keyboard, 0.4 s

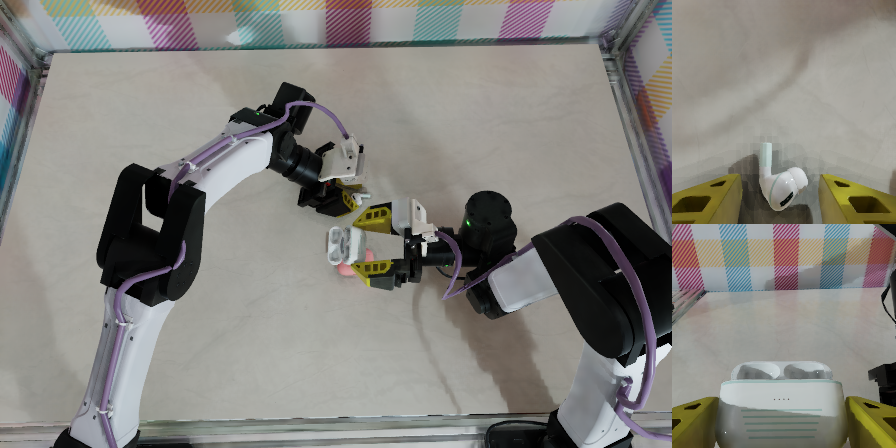R 30 706 294, -100 7 5, 5 1 100, 60. L 25 797 427, 75 65 -12, -15 -2 -99, 37. Camera 812, -1 91 42, 100 1 0

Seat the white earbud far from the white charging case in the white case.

R> x41 L> f1 x20
